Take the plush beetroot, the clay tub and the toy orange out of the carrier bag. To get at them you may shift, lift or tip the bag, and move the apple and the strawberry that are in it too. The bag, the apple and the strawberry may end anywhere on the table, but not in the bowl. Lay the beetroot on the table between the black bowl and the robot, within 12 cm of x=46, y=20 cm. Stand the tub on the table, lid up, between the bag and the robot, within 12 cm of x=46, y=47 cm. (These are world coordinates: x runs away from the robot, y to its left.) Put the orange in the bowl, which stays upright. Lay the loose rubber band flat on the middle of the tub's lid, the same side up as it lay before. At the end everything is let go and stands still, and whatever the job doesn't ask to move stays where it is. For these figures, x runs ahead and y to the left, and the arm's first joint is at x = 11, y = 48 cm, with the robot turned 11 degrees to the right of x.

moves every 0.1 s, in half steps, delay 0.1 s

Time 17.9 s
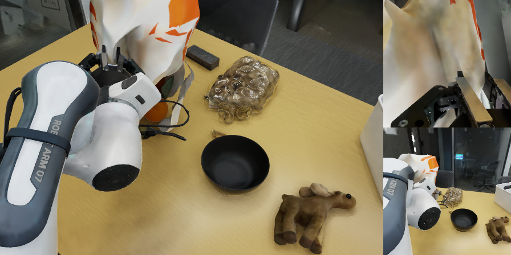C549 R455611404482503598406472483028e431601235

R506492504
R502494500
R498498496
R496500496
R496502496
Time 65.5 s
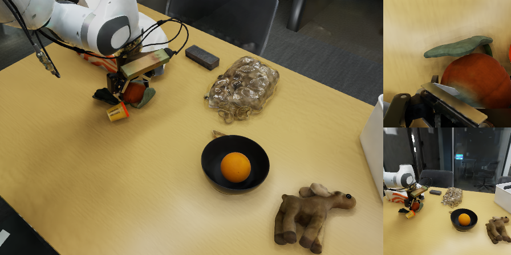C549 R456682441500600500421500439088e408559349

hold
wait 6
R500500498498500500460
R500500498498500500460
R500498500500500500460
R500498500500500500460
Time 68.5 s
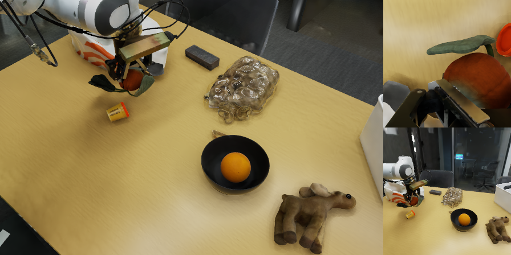C549 R456663441498600500420498440065e406555342

R527420407500516496490
R530456393500522496490
R519484411498518496490
R515496409498518494490
R515500409498520494490
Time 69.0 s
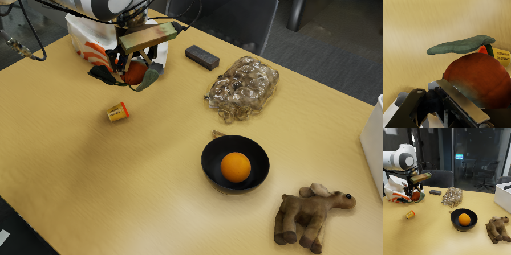C549 R462653429496600500416497446065e404548332

R521500399500522492490
R519496419502518492490
R521494415502518492490
R521494411502518492490
R525496403502522490490
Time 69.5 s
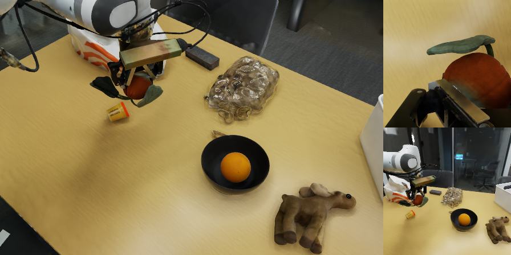C549 R465654415496600499411496455065e403546324

R519496419502518490490
R519496417502518492490
R521496415502518492490
R525498405502520492490
R521498423502518490490
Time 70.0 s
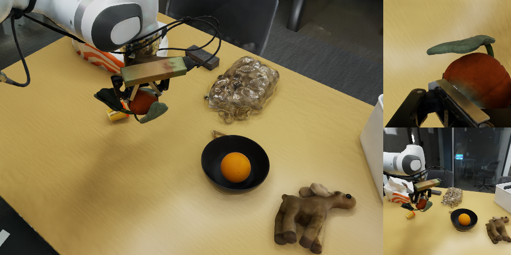C549 R470654400495600499406495465065e402543316

R519498419504518490490
R519498417504518490490
R523498407502520490490
R519496423502518492490
R519496421502518492490
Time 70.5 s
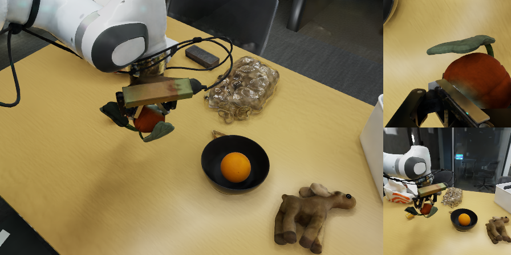C549 R475655384496600499403496476065e400542308

R521496419502518492490
R525500409502520490490
R519500425502518490490
R519498423502518490490
R519498419502518490490
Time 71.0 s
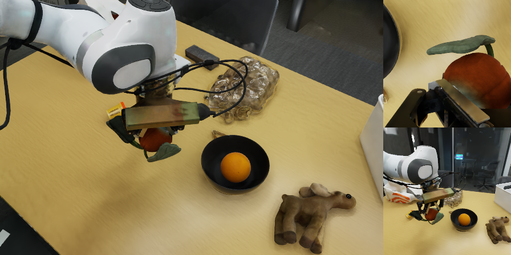C549 R480655370496600499401496486065e398541301

R523498411502520490490
R518498427502516492490
R519502425502518492490
R519506423500520492490
R525510413500524490490
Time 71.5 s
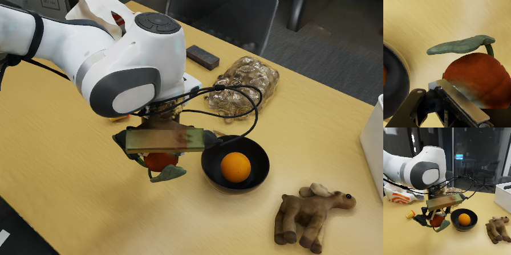C549 R484656356495600500400495497065e396541296

R520508429500520490490
R518522433500516490490
R518536437500514492490
R518546437500512492490
R514564451500508492490
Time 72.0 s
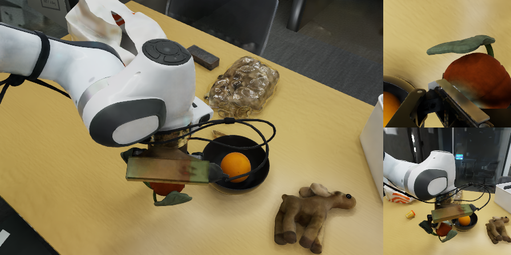C549 R487660345496600501400496507065e396541294

R511576470498504492490
R507574484498500492490
R506570494498498494490
R508560498498496494490
R508548502
